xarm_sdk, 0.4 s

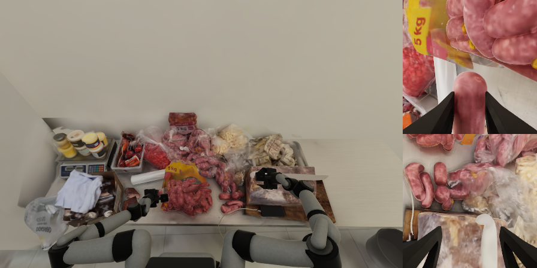R 437 -355 317, 40 52 -76, 90 -6 44, 60. L 421 231 159, 67 -19 -72, -74 -12 -66, 31. Camera -69 -68 1206, 69 3 -73, 2 -100 -2
right.set_servo_cartesian([436.9, -355.3, 317.1, 150.0, -29.2, 102.0])
right.set_gripper_position(567)
left.set_servo_cartesian([421.1, 231.4, 158.8, -137.6, -12.8, -92.6])
left.set_gripper_position(289)

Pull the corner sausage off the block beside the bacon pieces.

right.set_servo_cartesian([432.8, -458.8, 322.1, 148.8, -23.7, 98.6])
right.set_gripper_position(758)
left.set_servo_cartesian([499.6, 318.8, 142.1, -146.2, -12.5, -87.1])
left.set_gripper_position(237)
